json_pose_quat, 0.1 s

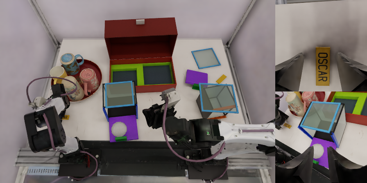R 125 -21 300, 79 54 -27, 46 -83 -31, 27. L 206 465 19, 1 66 -75, 100 -4 -2, 61. Camera -174 9 981, 49 2 -87, 1 -100 -1
{"right": {"position": [0.125, -0.021, 0.300], "rotation": [0.270, -0.791, -0.107, -0.539], "gripper": 0.027}, "left": {"position": [0.206, 0.465, 0.019], "rotation": [0.251, -0.677, -0.647, -0.245], "gripper": 0.061}}

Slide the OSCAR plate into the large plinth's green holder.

{"right": {"gripper": 0.028}, "left": {"position": [0.211, 0.462, 0.016], "rotation": [0.233, -0.681, -0.649, -0.246]}}
